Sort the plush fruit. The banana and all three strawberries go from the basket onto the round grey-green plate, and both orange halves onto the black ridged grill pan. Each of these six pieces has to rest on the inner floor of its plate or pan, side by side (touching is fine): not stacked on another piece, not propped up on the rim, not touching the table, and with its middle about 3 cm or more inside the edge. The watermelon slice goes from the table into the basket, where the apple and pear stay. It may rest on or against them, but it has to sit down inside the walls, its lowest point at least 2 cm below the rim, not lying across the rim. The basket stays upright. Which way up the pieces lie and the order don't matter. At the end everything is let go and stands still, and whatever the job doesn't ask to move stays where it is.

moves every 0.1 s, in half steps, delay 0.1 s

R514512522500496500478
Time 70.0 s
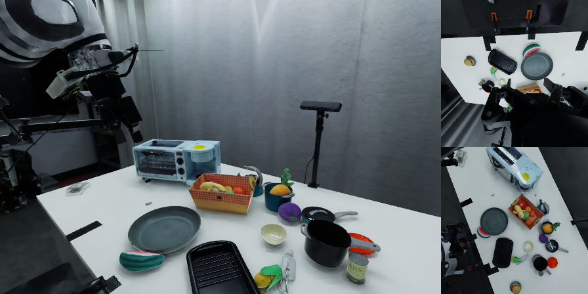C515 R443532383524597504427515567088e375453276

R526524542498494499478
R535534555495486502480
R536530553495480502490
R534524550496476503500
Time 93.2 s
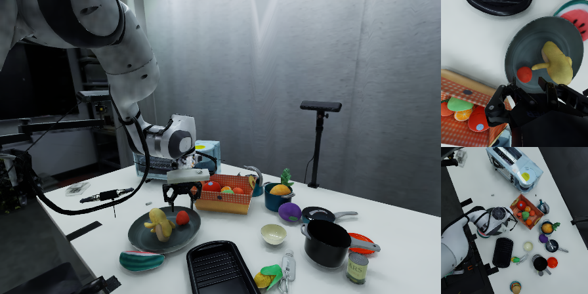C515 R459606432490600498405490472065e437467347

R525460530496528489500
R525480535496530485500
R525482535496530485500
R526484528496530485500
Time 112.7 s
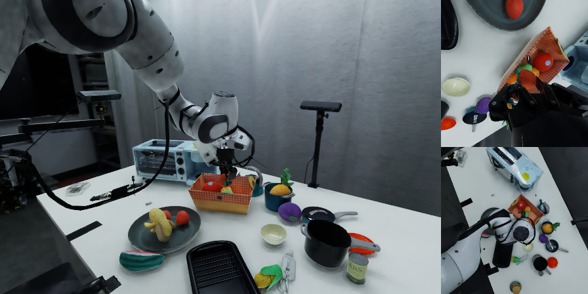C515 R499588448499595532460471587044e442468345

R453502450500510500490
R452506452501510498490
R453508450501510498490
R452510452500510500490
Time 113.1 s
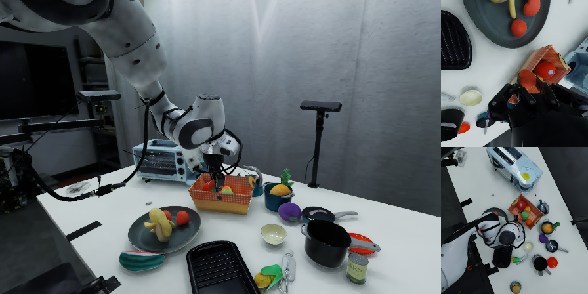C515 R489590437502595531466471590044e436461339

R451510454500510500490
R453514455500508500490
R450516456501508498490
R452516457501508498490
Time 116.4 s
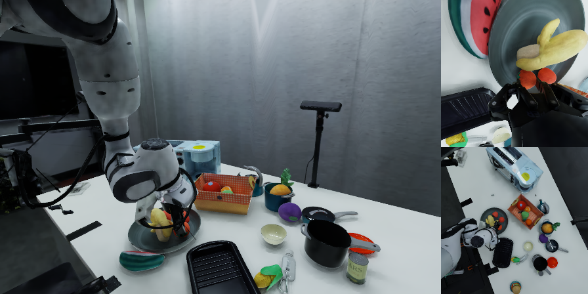C515 R462616414506595531479471594044e437463343

R500498500500502500518
R499478493500500500519
R498460486500500500518
R500432482499500502510
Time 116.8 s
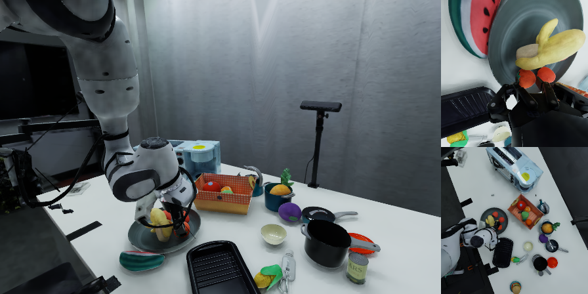C515 R462613414507595531480471594056e435462341

R503420486
R520432505493500501500
R533452523489500499500
R544472542487500498500
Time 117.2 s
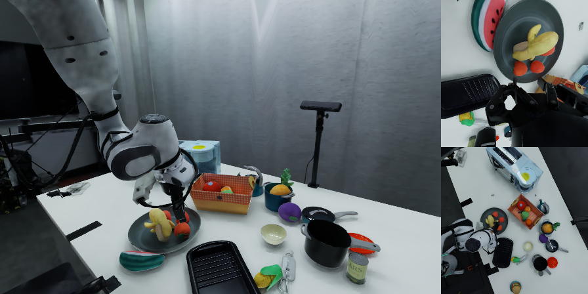C515 R464599413507596529479473594062e425453333

R547476541485500499500
R549480537485500499500
R546480543485500499500
R543484543485498499500
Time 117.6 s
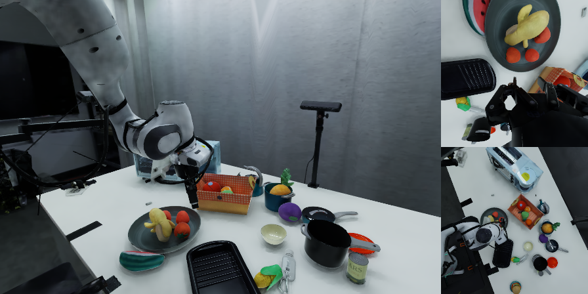C515 R474593422507598519479483596062e423454337

R548486543483498498500
R547486545483500498500
R545488544483500498500
R547490545483498498500
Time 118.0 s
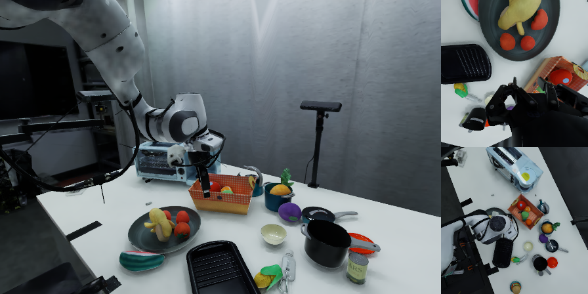C515 R485590432509599507477496597062e427460345

R547490545483498498500
R549492546483500498500
R547492545483500498500
R549494546483500498500
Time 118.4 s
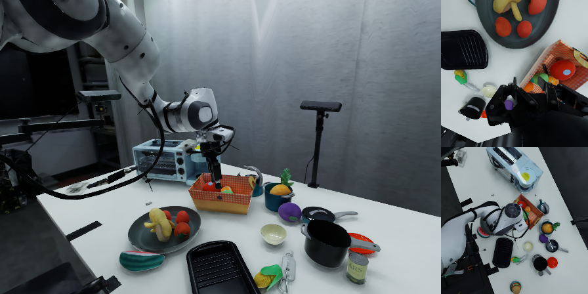C515 R493588440510599496476506597062e430468353

R549496546485500499500
R549500546485500499500
R547502545487498500500
R529500527492498503500
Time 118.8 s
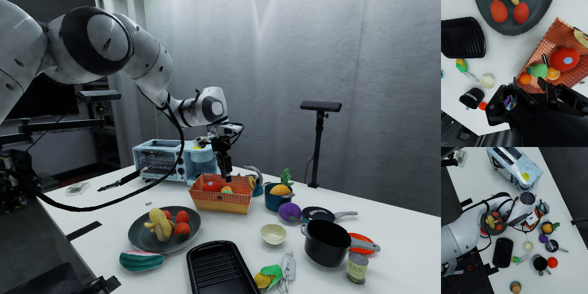C515 R503588449511598486476517596062e435481363

R527502522495500502500
R527504522495500502500
R529508527493500501500
R518508518
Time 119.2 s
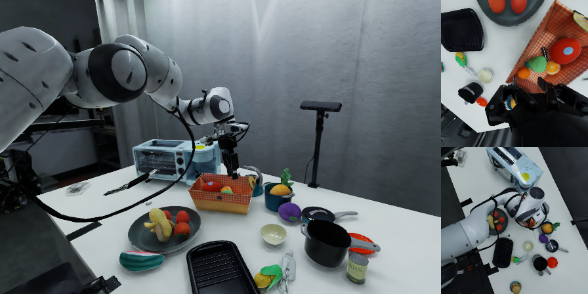C515 R510589455511597480475522594062e439495368

R513506509
R511506505
R513514506
R510516507499500502500
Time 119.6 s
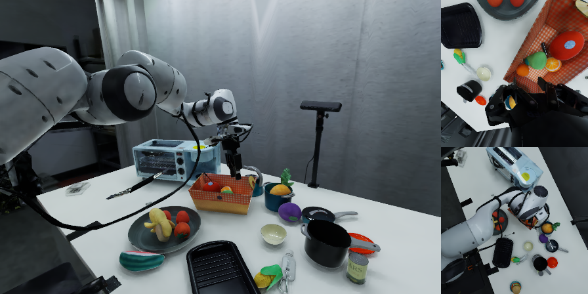C515 R512591457511597479475523594062e441503370

R508510506
R508508506
R509510504
R505508503
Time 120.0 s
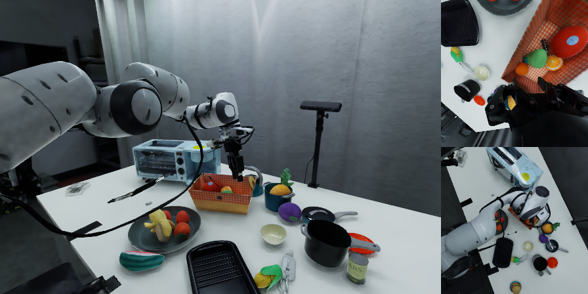C515 R514594458511597479475524594062e443510371

hold
hold
hold
hold
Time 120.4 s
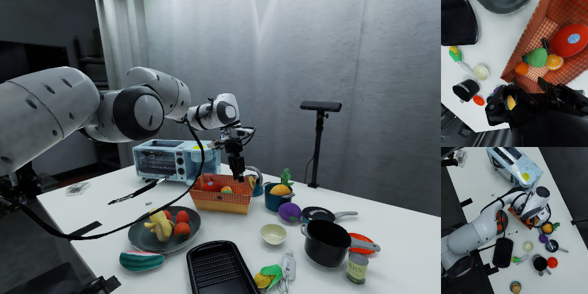C515 R514594458511597479475523594062e443512372

hold
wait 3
R503524495
R503546488498500499500
R507562486
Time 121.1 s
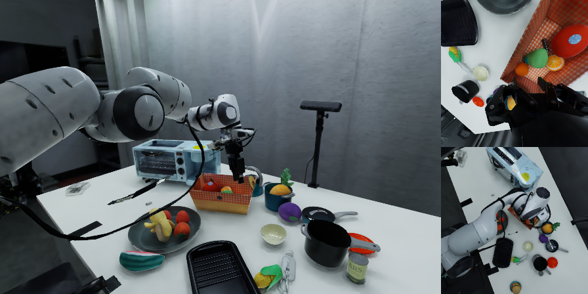C515 R514598457510597478475524594062e444512371

R508558488
R508548488
R507542490
R505534494
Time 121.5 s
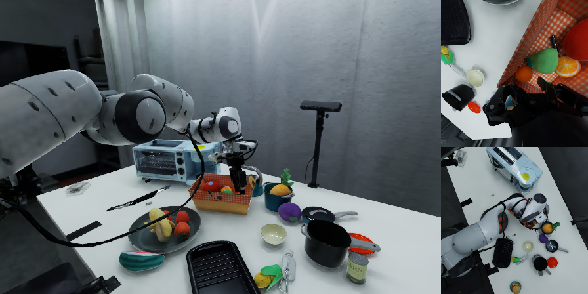C515 R515608454510597478475524594062e444514371

R504518497
R505514498
R506516496
R504520495
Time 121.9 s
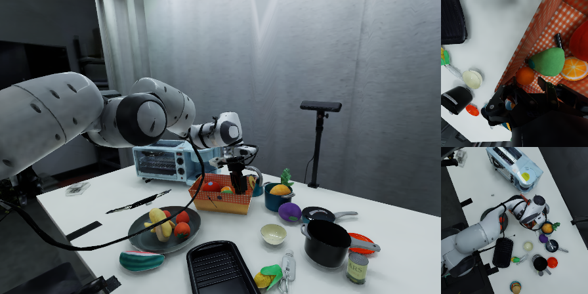C515 R516612454510597478475524594062e445515371

R504518497
R503512499
R504514497
R504520495
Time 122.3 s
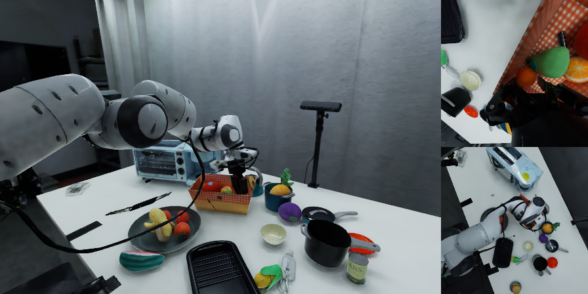C515 R516615453511597478475524594062e445516371

R504518497
R503506499
hold
hold
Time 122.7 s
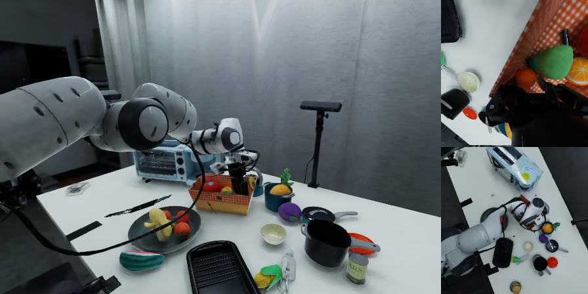C515 R517617453511597478475524594062e445517371

hold
R500500500500500500460
R500502500500500500460
R500502500500500500460
R499502502500500500460
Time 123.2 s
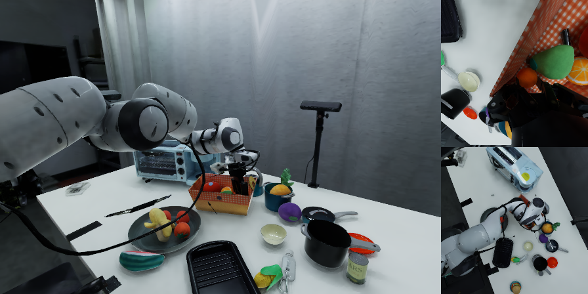C515 R517617452511597478475524594048e445517371

R499502502500500500460
R499502502500500500460
R502488505500500500460
R504474511
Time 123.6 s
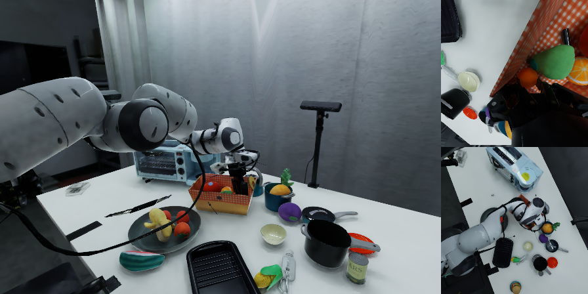C515 R517617453511597478475524594046e445518371

R502450514
R497436514
R491412513
R488398512
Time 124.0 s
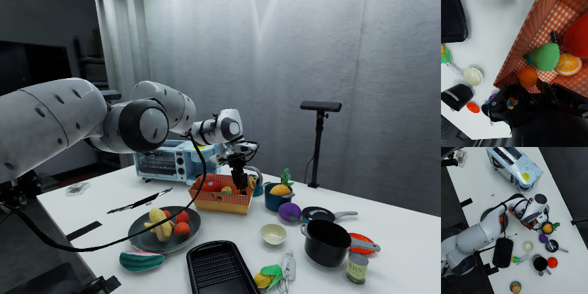C515 R517606456511597479475523594046e445517371

R485416486
R488462474
R489482454
R487480445
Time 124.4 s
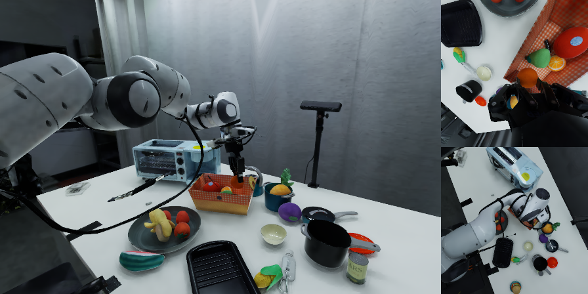C515 R514593454510597478475524594046e442502369

R482472431
R482484427
R486496429
R486500429
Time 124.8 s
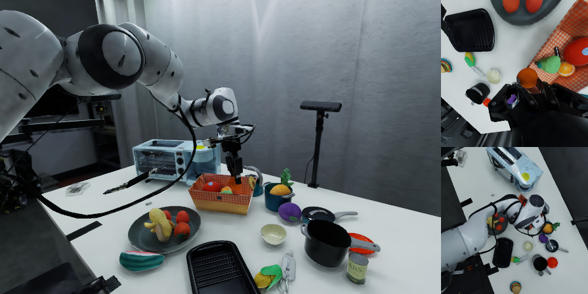C515 R510589440510597478475524594046e438483362

R487494427
R487498427
R489502428
R488504429
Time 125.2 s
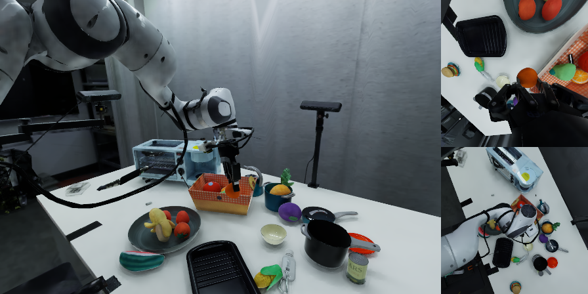C515 R508589427511597478475524594046e435473355

R488502429
R489504428
R489506428
R489508428
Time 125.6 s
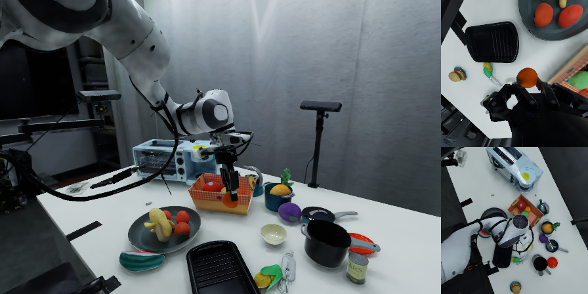C515 R505590411511597478475524594046e432464347

R488508429
R490510430
R490510430
R490512430
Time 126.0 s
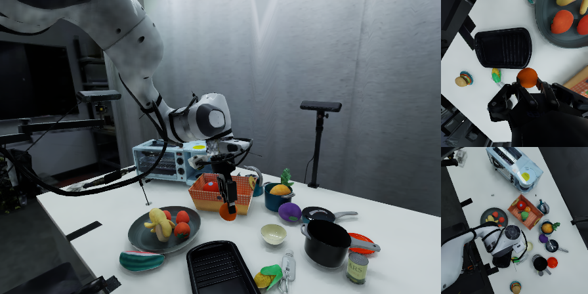C515 R502593397511597478475524594046e431459340

R490512430
R490514430
R491516431
R491518431
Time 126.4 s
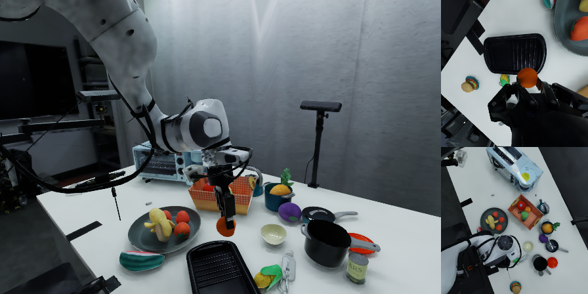C515 R500595385511597478475524594046e429456335

R491520431
R491522431
R490522433
R493526437
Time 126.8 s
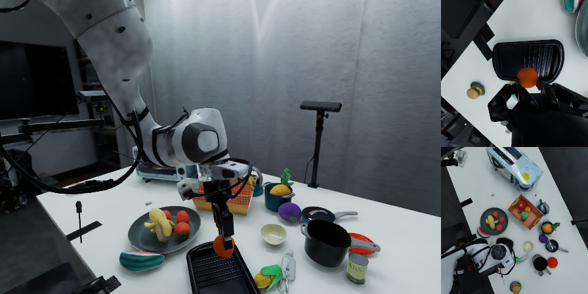C515 R498601370511597478475524594046e429454331

R492530438
R498518463
R500524473
R502528477
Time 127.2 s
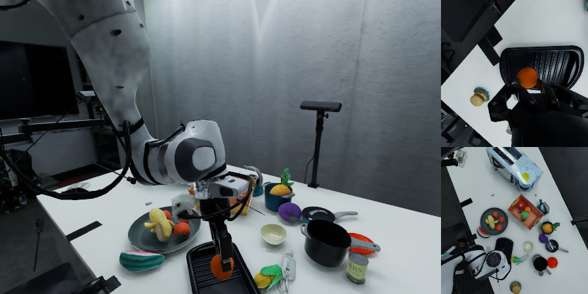C515 R497605362511597478475524594046e431454330

R502538470
R504520482
R504512493
R503514495
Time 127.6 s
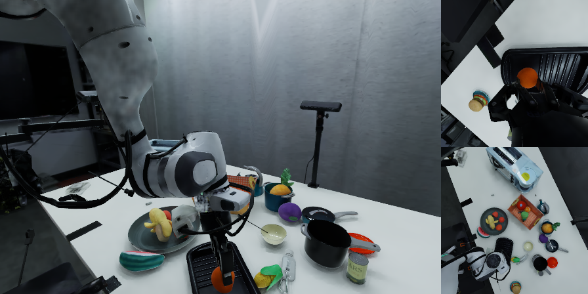C515 R497611358511597478475524594046e433456332

R502522492
R504520491
R506512492
R505510494
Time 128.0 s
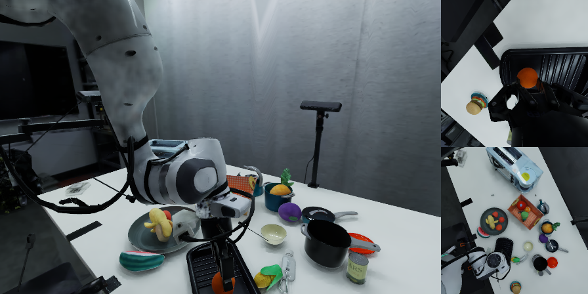C515 R497615357511597478475524594046e435458334

R505514494
R504514493
R503508495
R502500496
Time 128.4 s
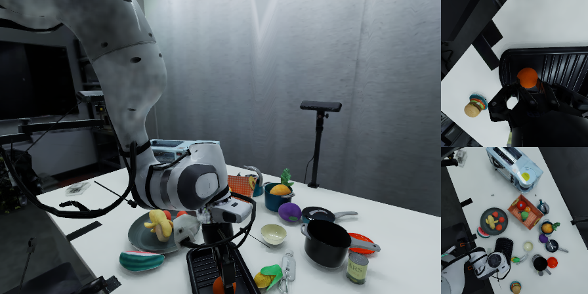C515 R498617357511597478475524594046e437459336

R502498496
R502498496
R502498496
hold
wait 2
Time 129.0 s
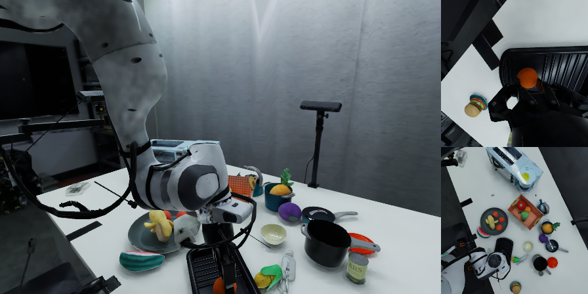C515 R498617357511597478475524594046e437459336

hold
R500498500500500500520
R500498500500500500520
R496478505500500500520
R494460508500500500514
